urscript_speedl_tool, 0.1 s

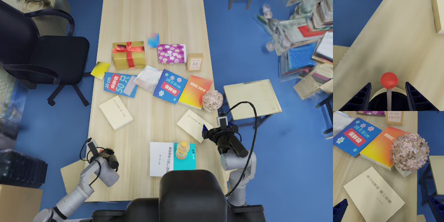R 233 1030 385, -16 58 80, 98 -1 21, 103. L -356 1172 272, -34 80 50, 83 0 56, 46. Camera 1275, -1 92 40, 100 1 0

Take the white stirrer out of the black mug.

speedl(in_tool([0.000, 0.000, 0.000, 0.00, 0.00, 0.00]), a=5) # right
rq_move(0) # right
speedl(in_tool([-0.004, 0.004, 0.021, 0.00, 0.00, 0.00]), a=5) # left
rq_move(142) # left
